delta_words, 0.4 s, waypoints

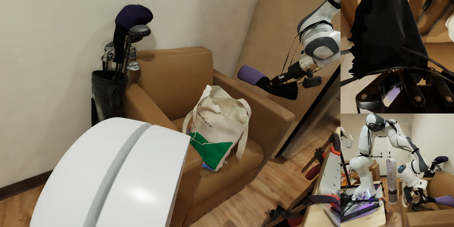R 567 369 818, -34 82 46, -85 -6 -52, 31. Camera 486, 5 59 80, 100 -9 0

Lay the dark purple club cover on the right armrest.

R right 8 down 49 away 38 tipaway 5 tipright 1 close 15
